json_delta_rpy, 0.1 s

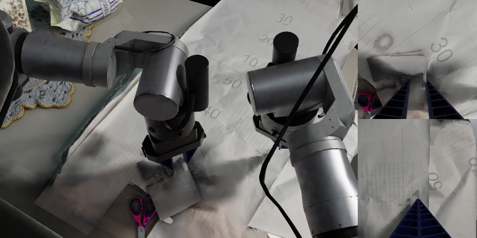R 517 -224 49, 36 -6 -93, -9 -100 3, 1. L 384 -47 20, 7 -4 -100, 78 -62 8, 30. Camera 64 -226 711, 50 28 -82, 49 -87 0

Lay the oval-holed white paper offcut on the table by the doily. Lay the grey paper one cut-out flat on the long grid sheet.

{"right": {"grip": 0.00}, "left": {"position": {"x": -0.2, "y": 0.6, "z": 3.7}, "grip": 0.24}}
